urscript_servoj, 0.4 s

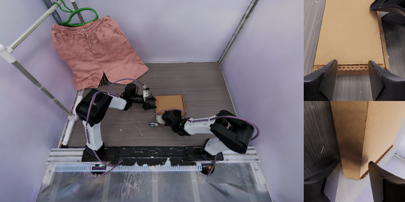R joints 53 87 25 7 35 -51, 256 -163 27, 73 3 -68, 68 3 74, 44. L joints -29 115 50 37 56 25, 319 -22 63, 3 -97 -25, -100 -3 -3, 51. Camera -116 -7 855, 49 1 -87, -1 -100 -1
servoj([0.9210, 1.5176, 0.4301, 0.1167, 0.6054, -0.8846]) # right
rq_move(131) # right
servoj([-0.4998, 2.0031, 0.8813, 0.6459, 0.9831, 0.4342]) # left
rq_move(110) # left

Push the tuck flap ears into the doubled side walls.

servoj([0.9180, 1.5133, 0.4272, 0.1159, 0.6099, -0.8970]) # right
servoj([-0.5006, 2.0199, 0.8746, 0.6431, 0.9695, 0.4221]) # left
rq_move(113) # left
